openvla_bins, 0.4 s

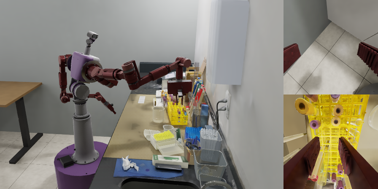R 260 59 1727, 5 94 35, -100 5 2, 28. L -330 193 2856, 48 65 59, 54 31 -78, 92. Base. Head -42 33. Camera 762, 0 -94 -34

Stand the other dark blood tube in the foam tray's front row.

132 128 151 128 125 123 78 128 128 128 128 128 128 255 128 128 129 128 128
